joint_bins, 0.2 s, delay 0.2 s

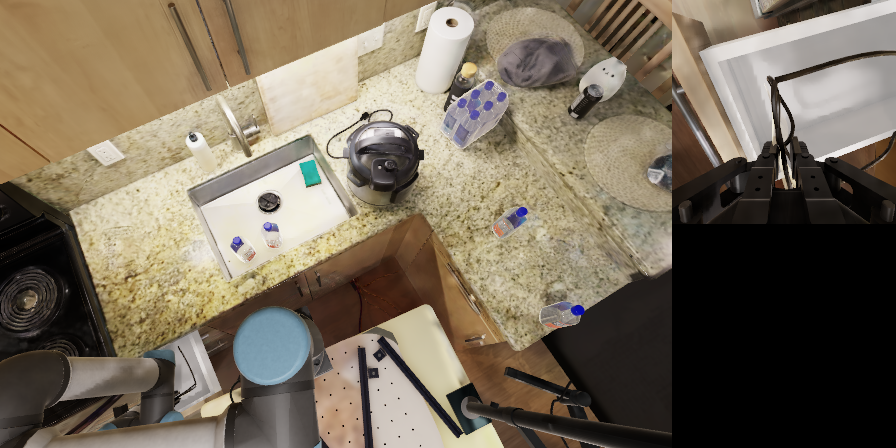R joints -107 -2 104 -181 -105 -5, 55 403 165, 20 -24 -95, 96 -15 24, 10. Camera -81 -73 1458, 33 -15 -93, -41 -91 0

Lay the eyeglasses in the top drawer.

125 133 123 127 128 125 0
